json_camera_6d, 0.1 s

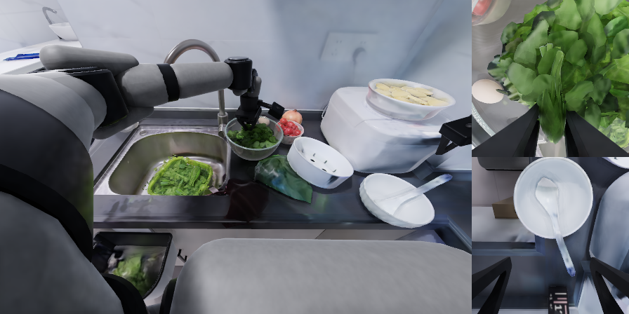R 469 19 326, 0 70 72, 0 -72 70, 89. L 51 -104 580, 8 65 76, -36 73 -59, 24. Base. Camera 436, 0 -70 -72
{"right": {"position": [0.469, 0.019, 0.326], "rotation": [-1.000, -0.004, 0.001, 0.004, -0.719, 0.695], "gripper": 0.089}, "left": {"position": [0.051, -0.104, 0.580], "rotation": [0.929, 0.228, -0.292, -0.361, 0.725, -0.586], "gripper": 0.024}, "base": [0.000, 0.000, 0.000]}

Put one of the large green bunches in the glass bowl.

{"right": {"position": [0.469, 0.019, 0.326], "rotation": [-1.000, -0.004, 0.000, 0.003, -0.718, 0.696], "gripper": 0.089}, "left": {"position": [0.052, -0.109, 0.580], "rotation": [0.926, 0.241, -0.289, -0.368, 0.740, -0.563], "gripper": 0.023}, "base": [0.000, 0.000, 0.000]}
